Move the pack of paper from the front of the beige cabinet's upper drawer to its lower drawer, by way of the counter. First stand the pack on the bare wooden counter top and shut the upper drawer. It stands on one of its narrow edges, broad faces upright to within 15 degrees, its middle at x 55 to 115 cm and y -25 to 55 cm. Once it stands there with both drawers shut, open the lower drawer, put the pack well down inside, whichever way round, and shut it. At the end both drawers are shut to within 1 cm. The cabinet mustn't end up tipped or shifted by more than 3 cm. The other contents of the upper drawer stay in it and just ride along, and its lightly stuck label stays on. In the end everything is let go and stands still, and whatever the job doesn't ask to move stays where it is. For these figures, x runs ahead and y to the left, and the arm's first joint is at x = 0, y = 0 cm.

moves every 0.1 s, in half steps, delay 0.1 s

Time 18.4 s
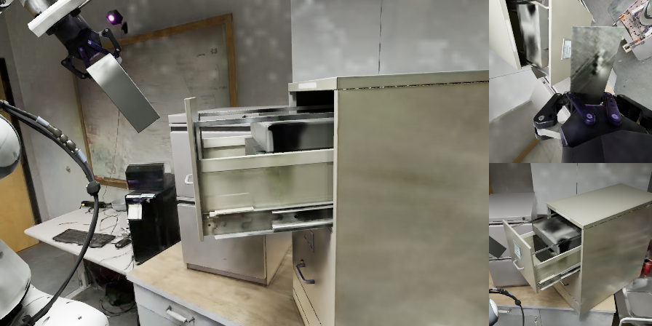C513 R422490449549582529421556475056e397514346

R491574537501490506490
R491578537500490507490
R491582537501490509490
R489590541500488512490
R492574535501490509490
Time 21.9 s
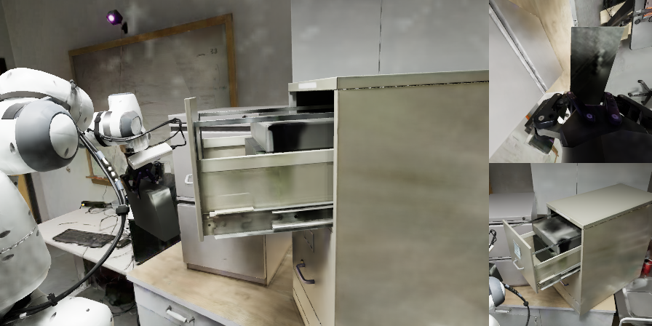C513 R413584501502597523427517433056e408512367

R493576532495496512490
R493560525497496511490
R494564529495496512490
R494564529495496512490
R493570536495496512490
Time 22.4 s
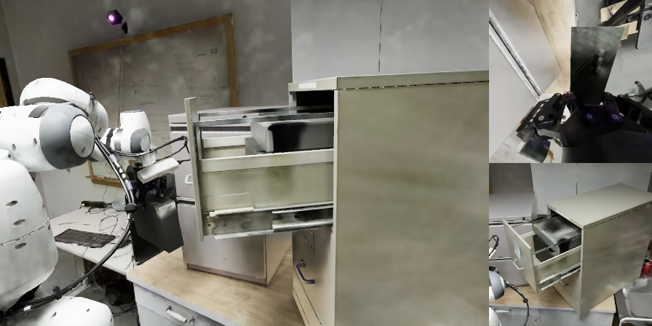C513 R414599508498598520430513430056e410514378

R494556529494498510490
R494560529494498510490
R494564529494498510490
R496570533495498512490
R495558524494500510490
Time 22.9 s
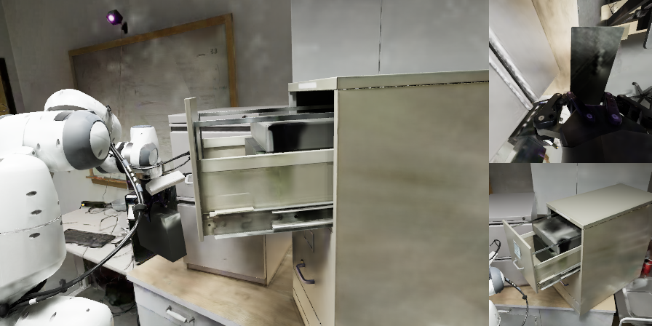C513 R414611515495598518432510427056e411517388

R497562523494500510490
R498566520496500509490
R499574522496500509490
R496560514496502509490
R499566510496502509490
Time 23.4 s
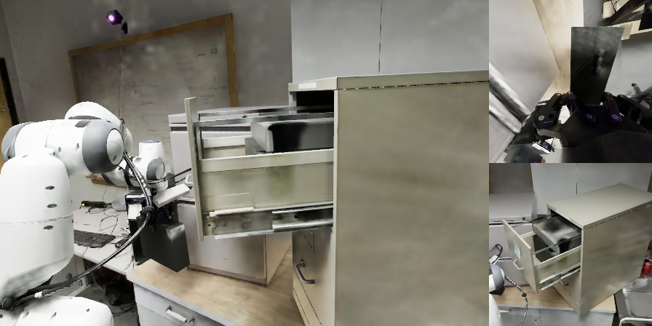C513 R414625521493599516434507425056e413521398

R500568507496502509490
R502576508498502508490
R501560502498504508490
R500564500498504508490
R500568500498504508490
